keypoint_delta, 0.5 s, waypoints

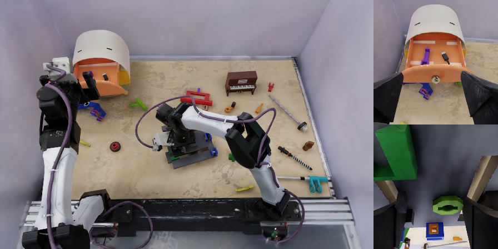R 20 930 430, 1 100 1, -29 -1 96, 76. L -345 631 507, -12 14 98, 99 -1 13, 86. Camera 966, 0 87 49, 100 0 0

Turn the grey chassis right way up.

R503513500483499538510500459 L500500500496500499504500501
